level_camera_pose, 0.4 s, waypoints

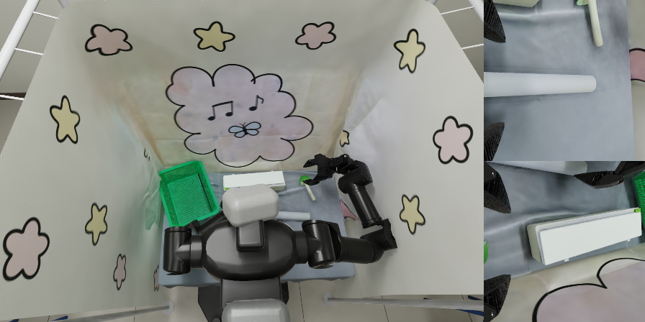R 337 1254 566, -56 81 17, 13 -12 98, 73. L 176 1349 404, 64 77 -4, -6 0 -100, 92. Camera 1447, 1 89 45, 100 -1 0
R584814391444581517513488598073 L544837351564577496494500400092

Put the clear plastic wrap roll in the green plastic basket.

R584814391444581517513488598074 L556852349564577497495500400067
